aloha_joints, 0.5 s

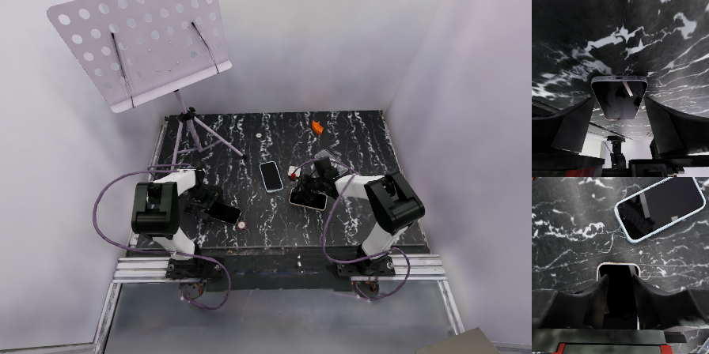R joints 25 97 42 3 -37 -40, 289 -80 29, 19 75 -64, 97 -23 2, 42. L joints -2 93 47 -45 5 -71, 228 251 14, -4 -8 -100, 94 -34 -1, 84. Camera -180 25 960, 51 2 -86, 0 -100 -2
[-0.027, 1.631, 0.818, -0.791, 0.083, -1.241, 0.99, 0.432, 1.692, 0.728, 0.053, -0.646, -0.692, 0.50]

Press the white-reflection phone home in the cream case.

[-0.027, 1.631, 0.818, -0.791, 0.083, -1.241, 0.99, 0.402, 1.535, 0.789, -0.246, -0.611, -0.723, 0.49]
